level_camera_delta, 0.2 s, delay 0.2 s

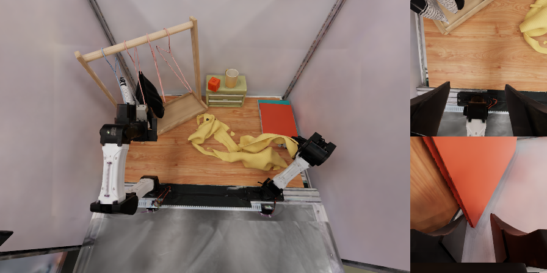R 601 932 531, 6 42 90, 24 -88 40, 39. L -282 655 393, 1 80 60, 100 0 -3, 87. Camera 954, -1 86 51, 100 1 0

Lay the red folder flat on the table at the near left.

R502505514499502502501 L500500500500500500501
